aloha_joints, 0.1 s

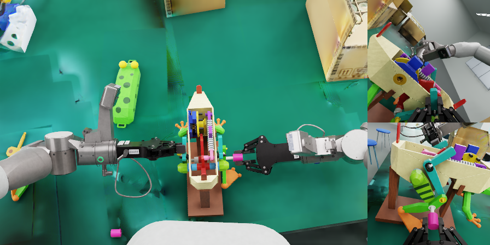R joints 65 50 -110 -69 57 -47 43, 412 -98 82, 6 97 -25, 97 0 23, 17. L joints -83 44 129 -81 -118 -1 -64, 401 33 177, -2 -100 -1, -64 1 77, 10. Camera 7 -6 1010, 48 3 -88, -4 -100 -6
[-1.452, 0.769, 2.256, -1.420, -2.064, -0.018, -1.111, 0.15, 1.127, 0.867, -1.923, -1.207, 0.995, -0.825, 0.748, 0.24]

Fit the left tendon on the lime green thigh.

[-1.453, 0.773, 2.256, -1.424, -2.065, -0.014, -1.112, 0.33, 1.127, 0.867, -1.923, -1.207, 0.995, -0.825, 0.748, 0.00]
